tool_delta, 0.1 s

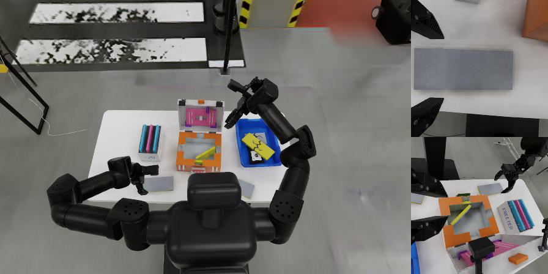R 129 1013 641, -52 81 -25, 16 38 91, 36. L -297 1319 434, 18 98 2, 8 0 -100, 101. Camera 1339, 2 87 49, 100 -2 0

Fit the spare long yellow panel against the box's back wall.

R500500500500500500499 L498501516499500500498
